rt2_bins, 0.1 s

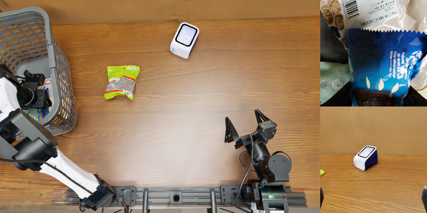R 240 -208 186, 96 27 -3, 26 -96 -10, 102. L 338 511 75, 12 -2 -99, -1 -100 2, 45. Camera 33 34 904, 33 3 -95, -1 -100 -3

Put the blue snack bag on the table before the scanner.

0 128 128 128 128 128 128 1 129 128 137 128 128 128 151
